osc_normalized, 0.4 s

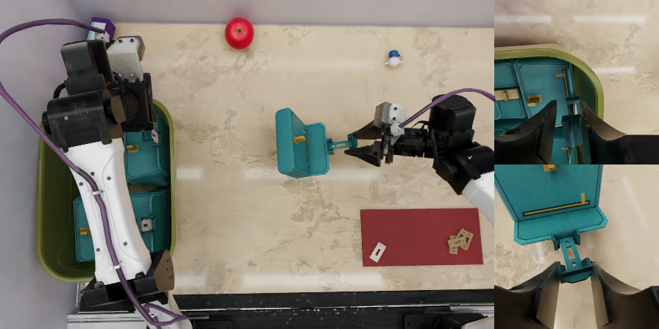R 439 -64 132, 18 88 -44, 96 -25 -12, 35. L 483 373 200, 39 -11 -91, 0 -99 12, 22. Camera 307 199 870, 12 -4 -99, -1 -100 4

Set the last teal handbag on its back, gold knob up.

[-0.252, 0.096, 0.111, -0.224, 0.081, 0.018, 1.00, 0.000, 0.000, 0.000, 0.000, 0.000, 0.000, 0.49]
